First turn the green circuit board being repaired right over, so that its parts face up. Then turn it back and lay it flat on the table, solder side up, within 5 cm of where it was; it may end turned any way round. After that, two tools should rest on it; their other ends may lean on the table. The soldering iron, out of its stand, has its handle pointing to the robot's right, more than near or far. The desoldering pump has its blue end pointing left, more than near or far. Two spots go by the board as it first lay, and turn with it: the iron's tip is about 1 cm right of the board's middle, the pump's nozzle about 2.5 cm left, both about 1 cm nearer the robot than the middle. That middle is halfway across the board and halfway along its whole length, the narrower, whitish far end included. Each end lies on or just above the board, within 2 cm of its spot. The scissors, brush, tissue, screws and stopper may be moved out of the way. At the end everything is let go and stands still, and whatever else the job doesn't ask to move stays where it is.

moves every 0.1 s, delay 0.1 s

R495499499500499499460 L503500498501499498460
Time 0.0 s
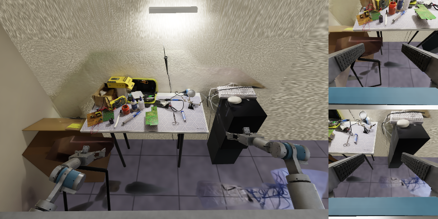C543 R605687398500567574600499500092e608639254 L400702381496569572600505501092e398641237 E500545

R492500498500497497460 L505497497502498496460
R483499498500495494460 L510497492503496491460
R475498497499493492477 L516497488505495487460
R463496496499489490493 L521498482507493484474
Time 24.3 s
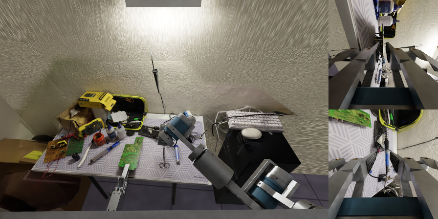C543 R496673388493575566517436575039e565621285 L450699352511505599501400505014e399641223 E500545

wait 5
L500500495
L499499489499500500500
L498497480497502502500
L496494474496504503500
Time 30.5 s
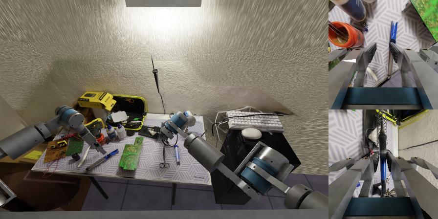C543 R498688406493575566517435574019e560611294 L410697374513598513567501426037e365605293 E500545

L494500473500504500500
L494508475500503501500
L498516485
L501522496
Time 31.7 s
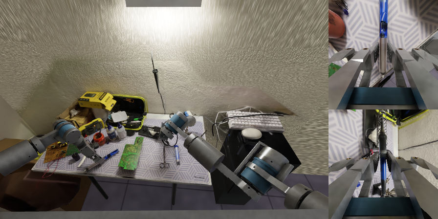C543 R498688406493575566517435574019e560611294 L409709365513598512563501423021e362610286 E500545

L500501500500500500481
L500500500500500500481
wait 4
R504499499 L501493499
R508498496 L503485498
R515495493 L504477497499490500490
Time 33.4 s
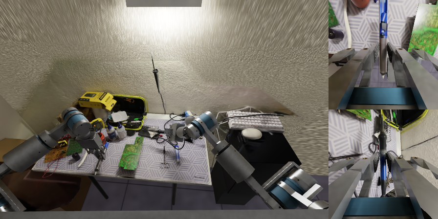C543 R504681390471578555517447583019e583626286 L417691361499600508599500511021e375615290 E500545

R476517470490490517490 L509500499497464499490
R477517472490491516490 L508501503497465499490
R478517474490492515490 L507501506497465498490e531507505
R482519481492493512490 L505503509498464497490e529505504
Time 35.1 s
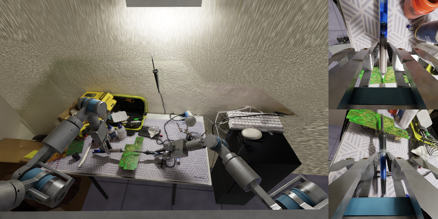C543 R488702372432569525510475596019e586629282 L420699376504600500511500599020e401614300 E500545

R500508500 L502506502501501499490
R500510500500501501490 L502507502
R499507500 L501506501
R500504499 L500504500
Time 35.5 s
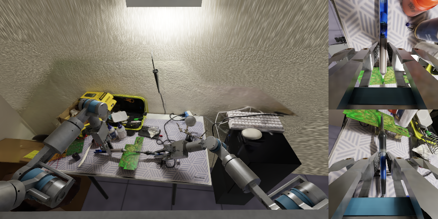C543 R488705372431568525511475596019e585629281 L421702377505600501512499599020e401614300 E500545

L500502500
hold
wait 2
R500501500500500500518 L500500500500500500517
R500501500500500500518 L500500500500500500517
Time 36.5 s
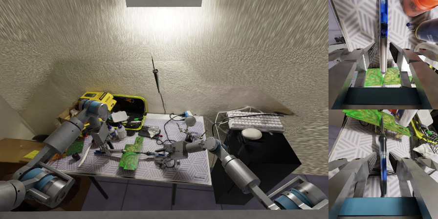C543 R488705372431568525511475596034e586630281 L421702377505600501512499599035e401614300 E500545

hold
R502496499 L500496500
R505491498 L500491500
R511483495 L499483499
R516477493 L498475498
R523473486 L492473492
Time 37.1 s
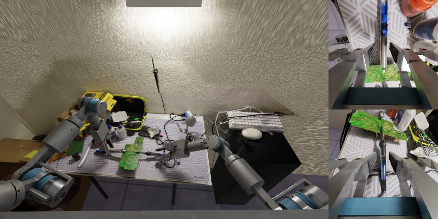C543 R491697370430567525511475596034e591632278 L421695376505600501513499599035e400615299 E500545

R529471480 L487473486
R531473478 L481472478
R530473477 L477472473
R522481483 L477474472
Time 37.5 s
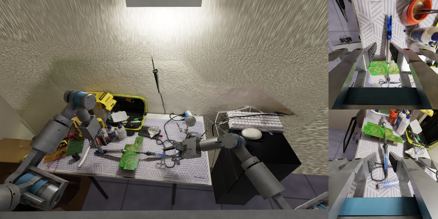C543 R502683361430567525511475596034e602635272 L413682368505600501513498599035e395617296 E500545

R515488489 L478474473
R507494495 L484482481
R502499499 L490489489
L496495495e502502498
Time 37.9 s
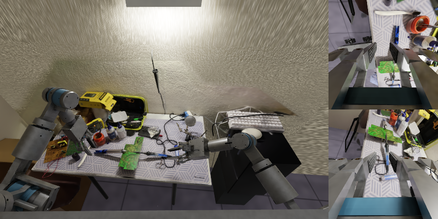C543 R506680358431567525510475596034e607635270 L406673360505600501512498599035e391619292 E500545

Le504502500
hold
hold
hold
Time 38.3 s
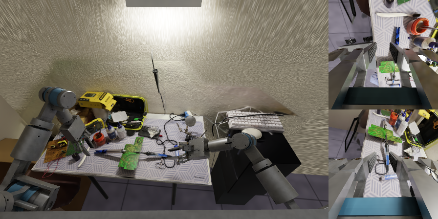C543 R506680358431567525510475596034e607635269 L406673359505600501512498599035e391620292 E500545

hold
hold
hold
hold
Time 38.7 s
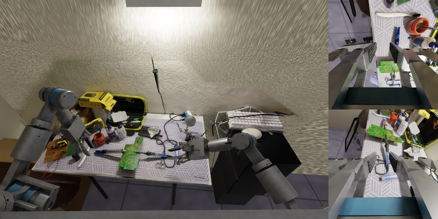C543 R506680358431567525511475596034e607635269 L406673359505600501512498599035e391620292 E500545

hold
hold
hold
hold
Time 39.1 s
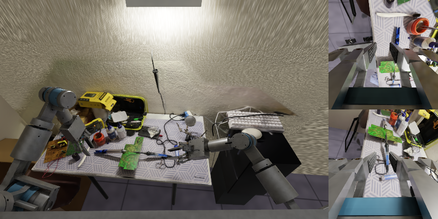C543 R506680358431567525511475596034e607635269 L406673359505600501512498599035e391620292 E500545

hold
hold
hold
hold
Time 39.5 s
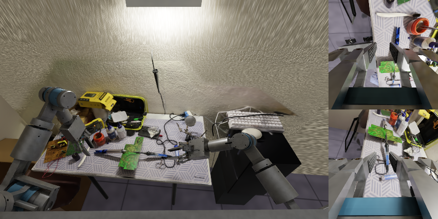C543 R506680358431567525511475596034e607635269 L406673359505600501512498599035e391620292 E500545

done
